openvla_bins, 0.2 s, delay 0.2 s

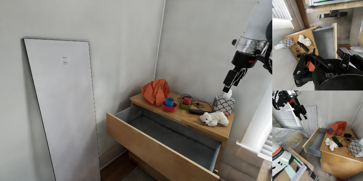R 418 -8 588, -1 83 56, -81 33 -49, 88. Camera 504, 7 -94 -35

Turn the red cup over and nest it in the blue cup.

128 130 144 129 115 113 253
